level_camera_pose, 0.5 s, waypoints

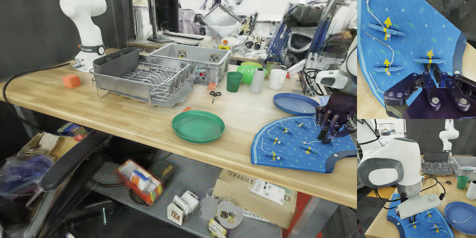R 471 387 505, -1 100 -1, 17 0 -99, 16. Camera 414, 1 54 84, 100 -2 0
R618597376499600499517500401016

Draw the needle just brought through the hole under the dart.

R620592376499600500516500401016
